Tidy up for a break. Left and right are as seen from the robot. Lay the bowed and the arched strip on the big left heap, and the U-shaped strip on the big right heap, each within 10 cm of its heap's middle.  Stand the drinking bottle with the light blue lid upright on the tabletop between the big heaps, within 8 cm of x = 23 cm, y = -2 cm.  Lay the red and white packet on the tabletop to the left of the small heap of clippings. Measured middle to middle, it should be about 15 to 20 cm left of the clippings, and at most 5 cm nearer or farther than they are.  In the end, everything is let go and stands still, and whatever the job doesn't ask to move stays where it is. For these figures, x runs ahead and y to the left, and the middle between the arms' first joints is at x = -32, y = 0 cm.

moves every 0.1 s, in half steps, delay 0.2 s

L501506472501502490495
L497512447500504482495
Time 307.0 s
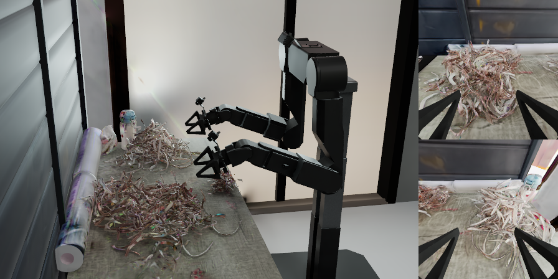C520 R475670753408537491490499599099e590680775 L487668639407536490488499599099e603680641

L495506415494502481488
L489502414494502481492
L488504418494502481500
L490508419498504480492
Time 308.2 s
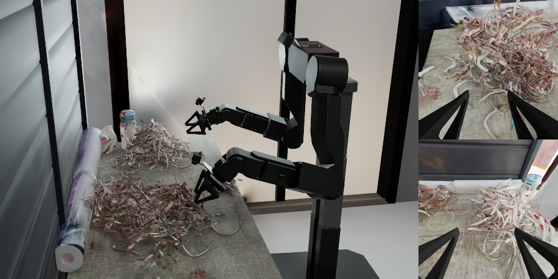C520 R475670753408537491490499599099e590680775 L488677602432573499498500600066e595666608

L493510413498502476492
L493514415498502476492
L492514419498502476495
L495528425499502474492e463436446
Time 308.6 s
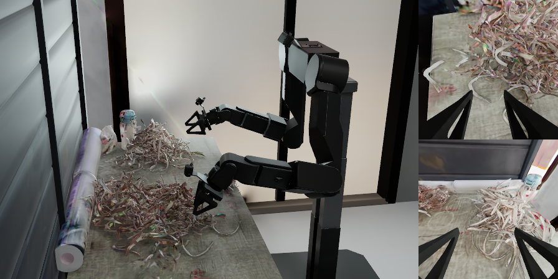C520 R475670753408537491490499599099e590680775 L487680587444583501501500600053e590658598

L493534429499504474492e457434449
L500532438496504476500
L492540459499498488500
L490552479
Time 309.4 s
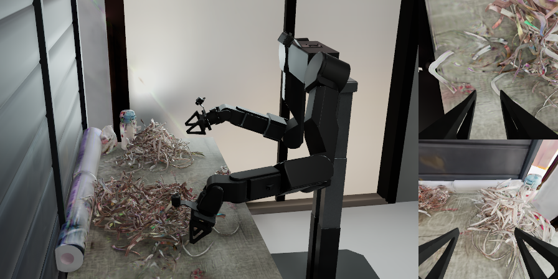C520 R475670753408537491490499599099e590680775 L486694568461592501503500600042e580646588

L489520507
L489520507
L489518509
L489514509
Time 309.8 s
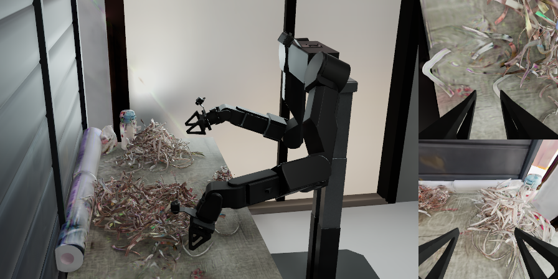C520 R475670753408537491490499599099e590680775 L485698567462592501502500600042e578646589

L489514507
L489514509
L489512509
L489506509
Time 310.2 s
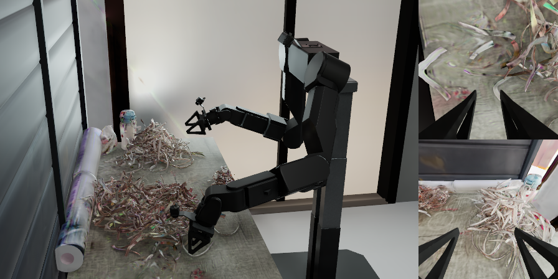C520 R475670753408537491490499599099e590680775 L485701567462592501502500600042e577646589

L491500507
L491498507
L491498507
L491498505
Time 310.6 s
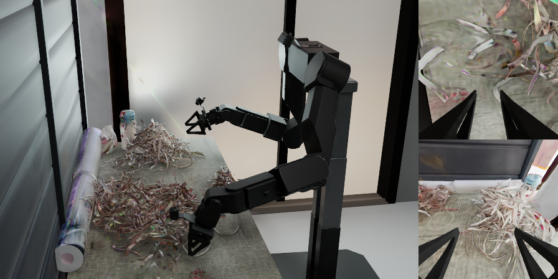C520 R475670753408537491490499599099e590680775 L485702568462592501502500600042e577646589

L496500504
hold
hold
hold
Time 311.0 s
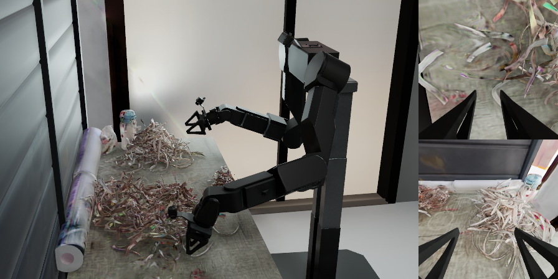C520 R475670753408537491490499599099e590680775 L484702568462592501503500600042e576646590

L507504509500496500500
L515508516500490500500
L516516524502490500500
L522528522502492500500
L515526512
L514524501
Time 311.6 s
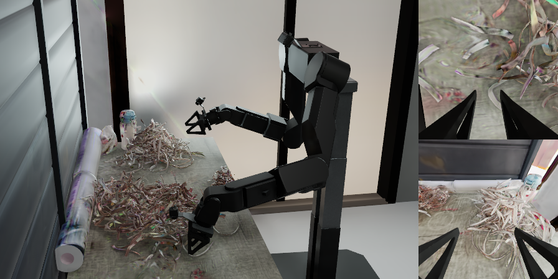C520 R475670753408537491490499599099e590680775 L485704571462593499498500600042e577649591

L510522497
L512522497
L512524499
L512522499
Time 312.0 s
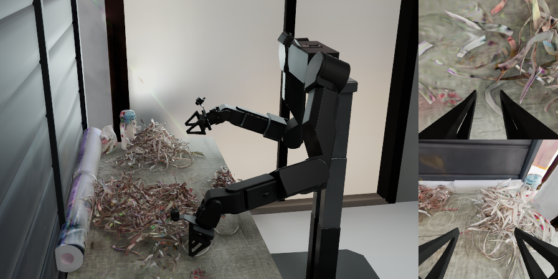C520 R475670753408537491490499599099e590680775 L485706572461592498497500600042e578650592

L510520499
L510520499
L510516501
L510512501
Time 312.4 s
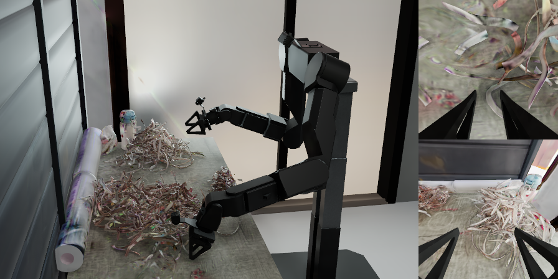C520 R475670753408537491490499599099e590680775 L485709571461592498496500600042e578651593

L508508503
L508508501
L508508501
L508508501
L506506501
L506506501
L506506501
L506506501
L504504500
hold
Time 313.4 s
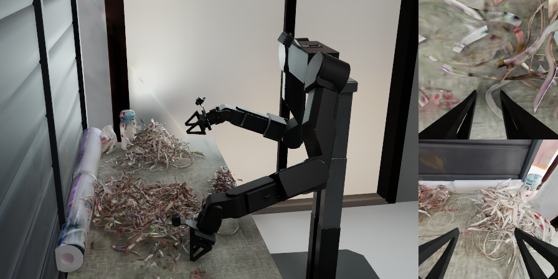C520 R475670753408537491490499599099e590680775 L486710571461592498496500600042e578651593

L500502500500500500460
L500502500500500500460
L502502500500500498473
L502502502500500498489
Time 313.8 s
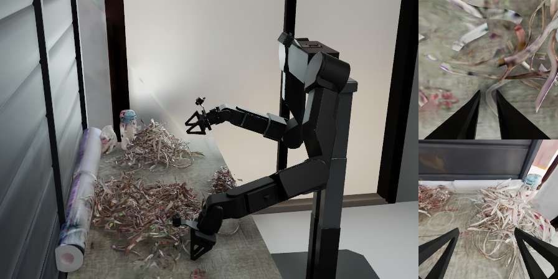C520 R475670753408537491490499599099e590680775 L486710571461592498496500600020e578651593

L500500502500500500489
L500500502500500500489
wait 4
L522496486
L541492470
L552472459
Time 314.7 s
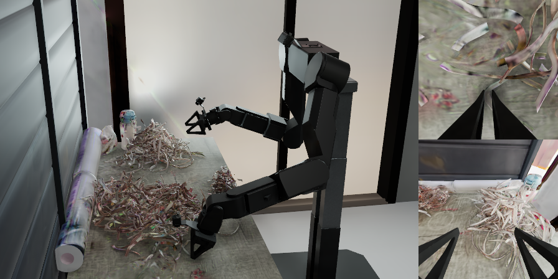C520 R475670753408537491490499599099e590680775 L486710572462592498496500600012e579651593

L549448449
L518408464
L483372484497500508490
L466354497497502512490
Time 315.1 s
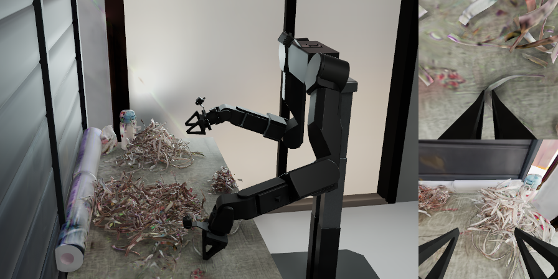C520 R475670753408537491490499599099e590680775 L496708569467594501496498600012e586650590

L466354495495500512490
L447352505495498514490
L434356517495498514490e462458476
L429388531497496514490e454462481
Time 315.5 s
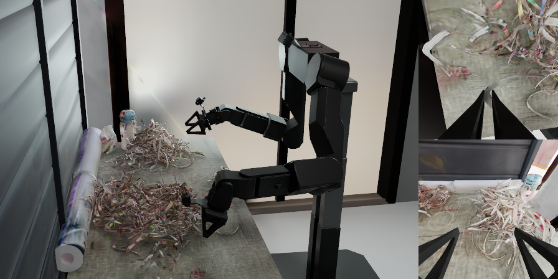C520 R475670753408537491490499599099e590680775 L495689571469595501497498600012e586647588

L438424532491494507490
L440446538495490506490
L432460553499494508490e443486506
L428464557499496508490e441478504
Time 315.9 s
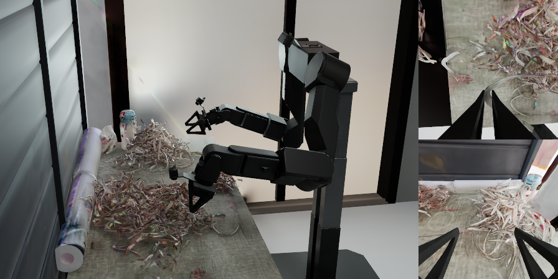C520 R475670753408537491490499599099e590680775 L485673576466594497490500600012e578643586

L435468548497494506490
L453470525497494506490
L452478535502496504490e457480506
L449478531500492504490e451472503
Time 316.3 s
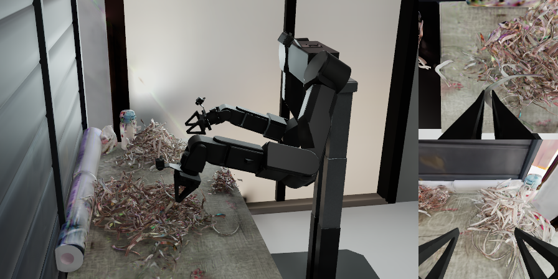C520 R475670753408537491490499599099e590680775 L474670587464593495485500599012e568642589

L436468538497492506490
L454470521499494506490
L454482534502496504490
L449482529500490502490e448472515
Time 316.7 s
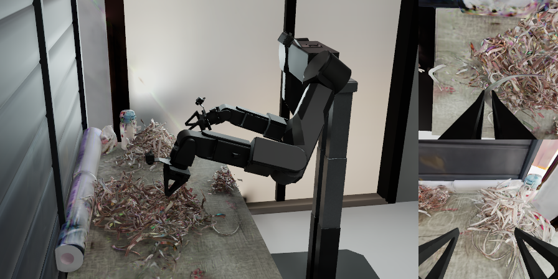C520 R475670753408537491490499599099e590680775 L465669595464593493480500598012e560640592

L431472543500490504490e432464521
L451470527498498504490
L455480526500494504490
L451488525498488502490
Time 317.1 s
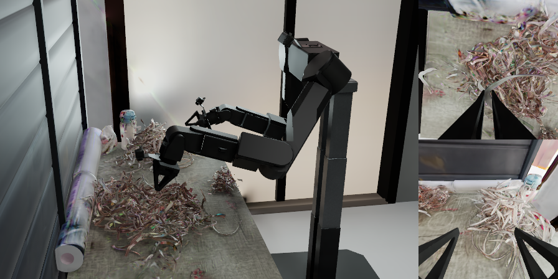C520 R475670753408537491490499599099e590680775 L457668603465593492476499597012e550637597

L444482535500492504490e445470527
L446484539501498506490e451468523
L454494517
L472496499498494502490
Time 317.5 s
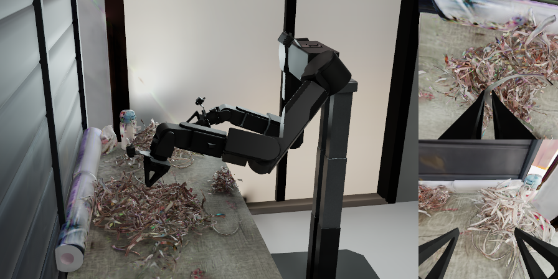C520 R475670753408537491490499599099e590680775 L449669611464593491472498596012e542636603

L473498511
L471496507
L469498507
L476490502e479474504
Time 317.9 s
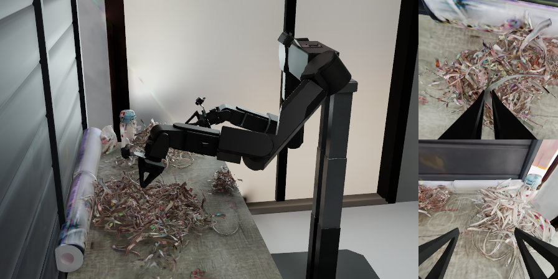C520 R475670753408537491490499599099e590680775 L444673615465593490471499596012e537634606

L480488498e482472500
L481484492
L481486488
L481486494
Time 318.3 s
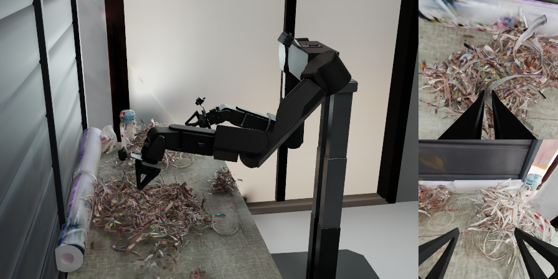C520 R475670753408537491490499599099e590680775 L441676619465593491472499596012e534633609

L478488500
L480492500
L484492496
L491492493
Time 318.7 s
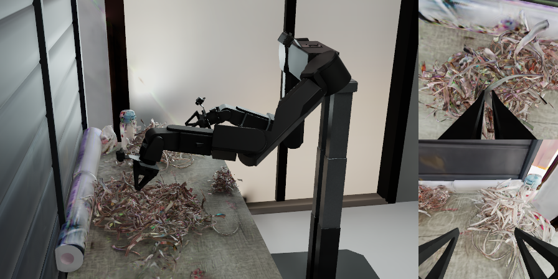C520 R475670753408537491490499599099e590680775 L439677619464593490470499596012e533632610

L493492491
L493490491500498500525
L493490491500498500525
L493490489500498502520
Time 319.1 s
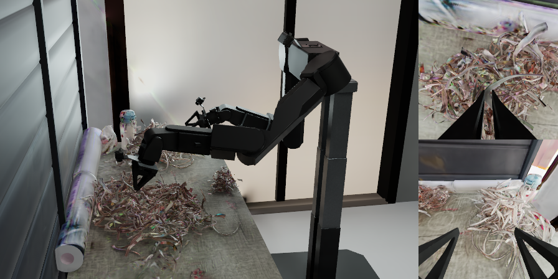C520 R475670753408537491490499599099e590680775 L439677619464593490470499595014e532632611

L498492482
L500492480
L500492482
L502494484
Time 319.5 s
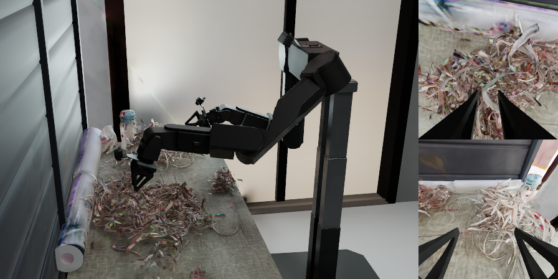C520 R475670753408537491490499599099e590680775 L437676621464593491472498596035e531632612

L501498494
hold
hold
hold
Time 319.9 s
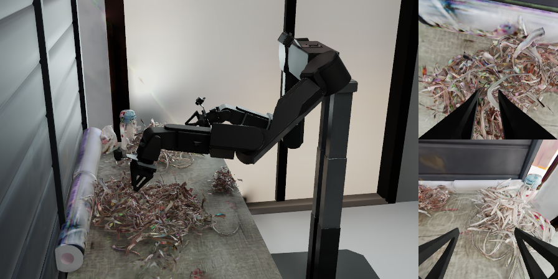C520 R475670753408537491490499599099e590680775 L438676618464593490470499596035e532631611

L506470505
L511442507
L530434501500504504500
L544440504497510508500
L548458507497510508500
L563504508500510502500e551508453
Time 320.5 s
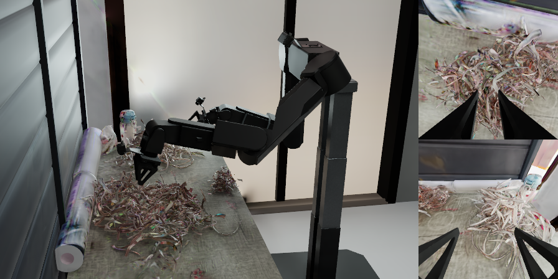C520 R475670753408537491490499599099e590680775 L443667616466593490469499595035e535630606

L567524509500512500500e557510451
L577528496494514499500
L550522507498510500500
L549522515502510500500
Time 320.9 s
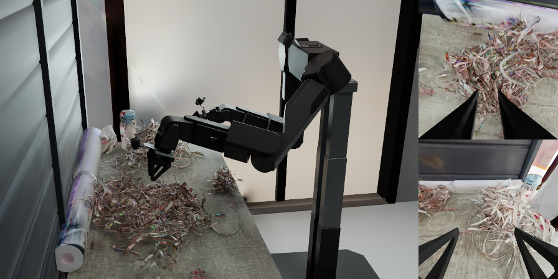C520 R475670753408537491490499599099e590680775 L454665613464593490472499596035e544630597

L557518512504510502500e546496464
L577526498502510500500e563492452
L555520490494508497500
L551522511498508498500
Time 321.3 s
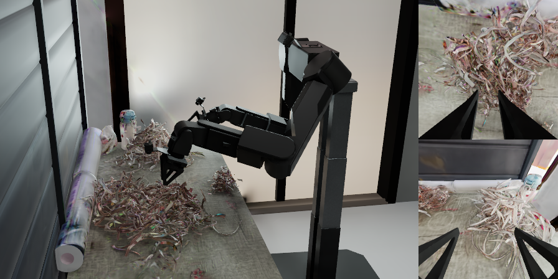C520 R475670753408537491490499599099e590680775 L464669612463592493476498597035e553632590

L558526522502512500500
L580532508502512498500e564492466
L555520497500506498500e543484472
L548510499498508500505
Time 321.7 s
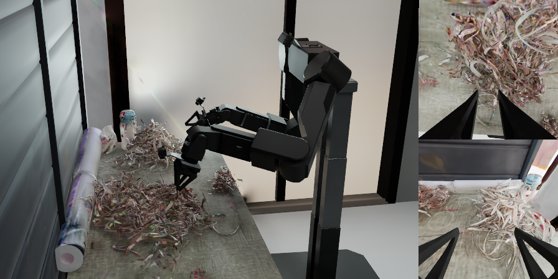C520 R475670753408537491490499599099e590680775 L475673610463593493480499598035e563630584

L559522514502512500505
L584534506502512496500
L554520499500506498500
L546510505502508500500
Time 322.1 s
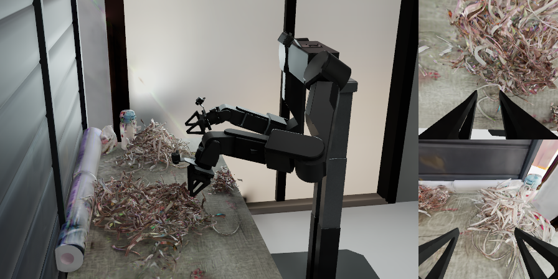C520 R475670753408537491490499599099e590680775 L486676607463593494483500599039e572627579

L555514510504510502500
L583528498500510498500
L556520502500506498500
L545520509502508498500
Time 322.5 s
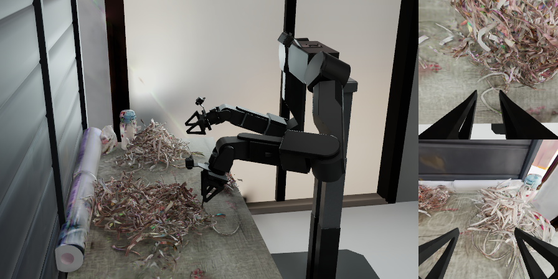C520 R475670753408537491490499599099e590680775 L497680605462592494486500599039e582625575

L549528509504510502500
L575544497502510496500
L552528501502506496500
L521534508
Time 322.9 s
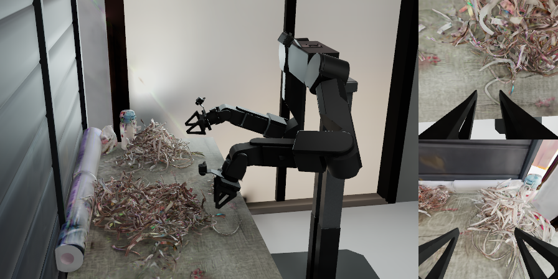C520 R475670753408537491490499599099e590680775 L507685603462592496490500600039e590621573

L505544515
L515562514
L515560512
L515544516503502494500
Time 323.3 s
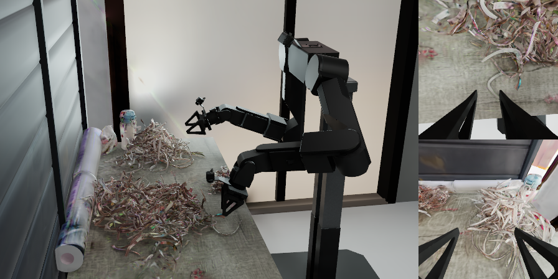C520 R475670753408537491490499599099e590680775 L510690601460592496492501600039e594620572

L512540517503502494500
L506536521
L506536521
L506532521
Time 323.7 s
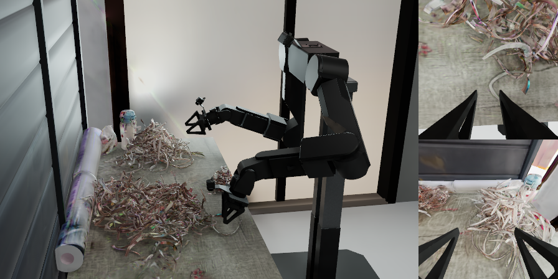C520 R475670753408537491490499599099e590680775 L511696600462592496491501600039e594623573

L506530519
L506530521
L504530521
L506526521
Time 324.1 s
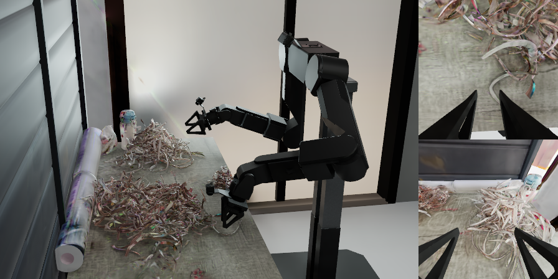C520 R475670753408537491490499599099e590680775 L510699600462592496491501600039e593625574

L506520521
L506514521
L506514523
L506514523
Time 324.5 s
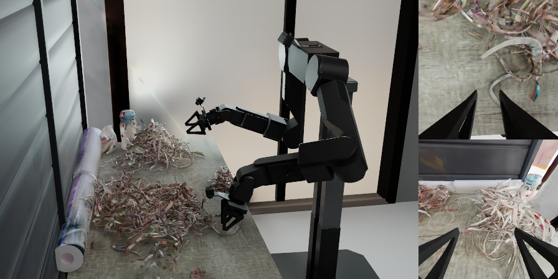C520 R475670753408537491490499599099e590680775 L510701600462592496491501600039e593626575

L506514523
L506512517
L505506509
L504504504
L502502504
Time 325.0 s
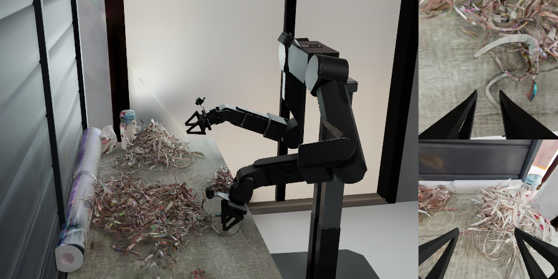C520 R475670753408537491490499599099e590680775 L511703602462593497492500600039e593627575

L502502504
hold
hold
hold
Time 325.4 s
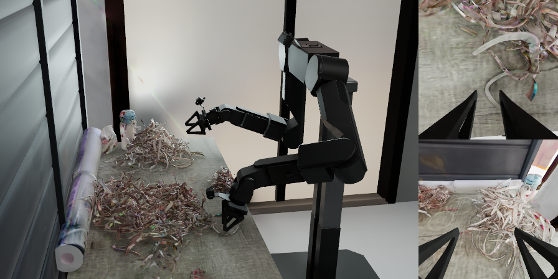C520 R475670753408537491490499599099e590680775 L511703603463593497492500600039e593627575

hold
L502510496500504502500
L505520494500508502500
L507518487
L505518486
L499516492
L501520494
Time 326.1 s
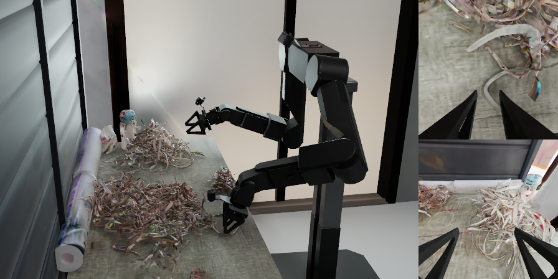C520 R475670753408537491490499599099e590680775 L511706603461592499497499600039e593628575

L502516496
L503512494
L501514494
L500514496
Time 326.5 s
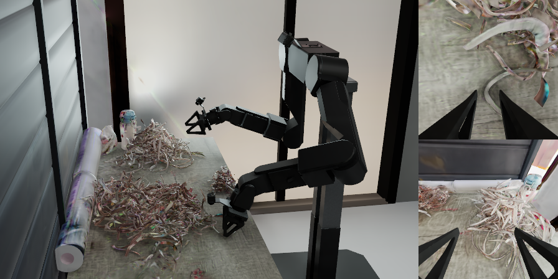C520 R475670753408537491490499599099e590680775 L511708603461592499496499600039e593629576

L500514496
L500508496
L501506494
L501506494
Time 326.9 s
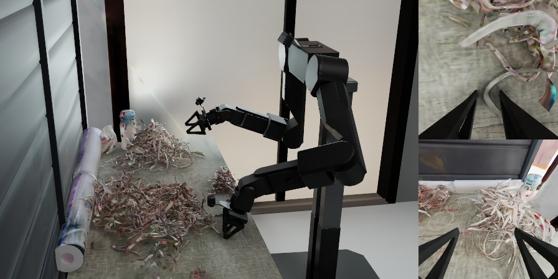C520 R475670753408537491490499599099e590680775 L511710603461592499496499600039e593630576

L501506494
L501504494
L501504494
L501504494
L501506494
L501506494500500500461
L501504494500500500461
L502504500500500498475
L504504502500500498491
